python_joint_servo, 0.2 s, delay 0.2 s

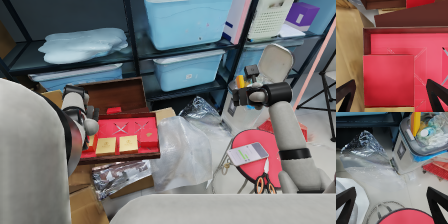R joints 0 17 3 -123 7 69 1, 600 -268 243, 75 -11 -65, 2 -98 19, 89. L joints -35 12 24 -41 -23 49 -27, 592 450 102, 36 13 -92, 13 -99 -9, 89. Torso joints 363. Base. Camera 64 58 697, 70 0 -72, 0 -100 -1
right.servo_j([-0.004, 0.303, 0.045, -2.149, 0.124, 1.213, 0.011])
right.gripper.move(0.089)
left.servo_j([-0.603, 0.207, 0.412, -0.715, -0.404, 0.857, -0.473])
left.gripper.move(0.089)
torso.move(0.363)
base.move(0.000, 0.000, 0.000)

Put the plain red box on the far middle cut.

left.servo_j([-0.422, 0.281, 0.359, -1.001, -0.211, 0.859, -0.421])
base.move(0.000, 0.000, -0.001)
